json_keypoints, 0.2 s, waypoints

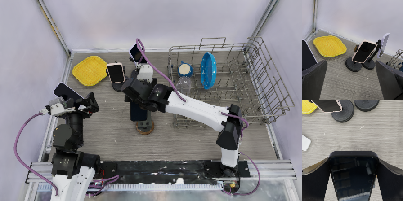R 285 93 238, 79 19 -58, 11 -98 -18, 76. L 218 313 315, 98 15 12, 11 -94 34, 87. Camera -173 32 968, 50 1 -87, -1 -100 -1
{"right": {"points": [190.3, 69.8, 307.9, 279.6, 139.9, 246.2, 290.0, 46.0, 229.2]}, "left": {"points": [100.6, 294.5, 301.3, 224.1, 263.1, 333.2, 212.6, 363.2, 297.1]}}

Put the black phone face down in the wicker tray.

{"right": {"points": [201.0, 61.1, 337.2, 283.1, 138.2, 287.4, 294.2, 90.3, 262.1]}, "left": {"points": [119.0, 285.0, 311.0, 235.5, 234.7, 344.9, 241.8, 328.4, 293.8]}}
